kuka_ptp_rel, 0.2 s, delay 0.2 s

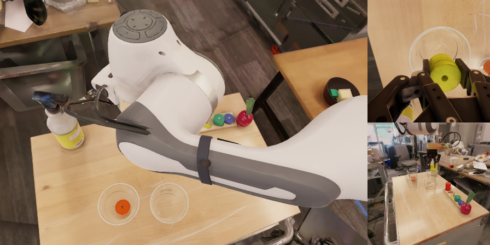R joints -2 42 15 -73 -10 113 -45, 729 104 144, 0 -1 -100, -86 52 0, 37. Camera 545 269 704, 21 -43 -87, -70 -69 17

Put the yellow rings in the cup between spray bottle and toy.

PTP_REL {A1 0.20, A2 1.22, A3 -0.42, A4 -1.62, A5 -0.22, A6 2.84, A7 0.25}
GRIP(0.0)
